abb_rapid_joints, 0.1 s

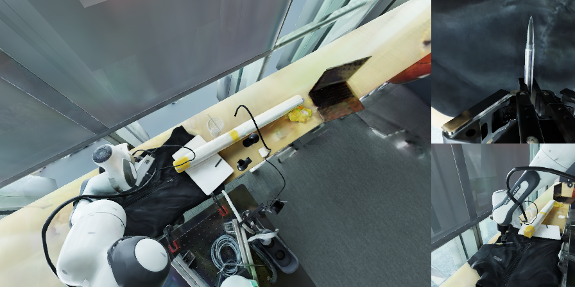R joints 32 61 -23 -84 32 141 -39, 678 146 51, 1 0 -100, -56 83 0, 8. Camera 336 -93 986, 27 -18 -94, -51 -86 2
MoveAbsJ [31.7,61.5,-22.9,-84.3,31.8,141.0,-39.1], vmax, fine, tool0;
g_MoveTo 8.5;

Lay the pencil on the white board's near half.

MoveAbsJ [32.0,61.3,-23.4,-84.3,31.5,139.9,-39.1], vmax, fine, tool0;
g_MoveTo 0.2;
